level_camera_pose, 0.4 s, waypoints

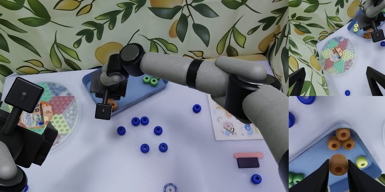R -108 744 466, -7 99 13, -99 -9 10, 26. L -225 459 243, -8 59 80, 87 43 -23, 89. Camera 827, 0 85 53, 100 0 0
R473686366493599513401491510026 L444615311492559580587543477089

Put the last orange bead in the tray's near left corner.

R475694376491598515402489513000
